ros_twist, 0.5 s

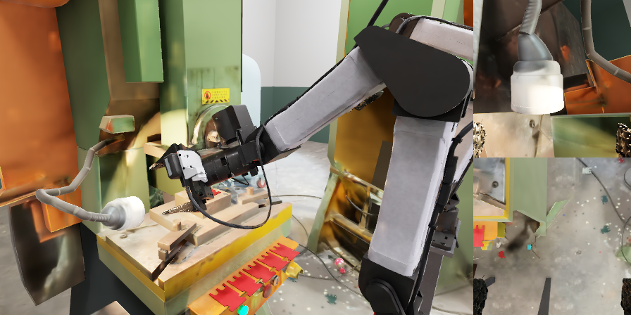R 271 -270 310, 47 1 -88, 1 -100 -1, 94. L 415 334 179, 67 65 -36, 56 -13 82, 93. Camera -42 617 384, 65 -71 -26, -74 -67 0

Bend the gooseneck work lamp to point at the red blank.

right_twist: {linear: {x: 0.000, y: 0.000, z: 0.000}, angular: {x: 0.00, y: 0.00, z: 0.00}}
right_gripper: {position: 0.094}
left_twist: {linear: {x: -0.009, y: -0.010, z: 0.006}, angular: {x: 0.00, y: -0.01, z: -0.01}}
left_gripper: {position: 0.094}
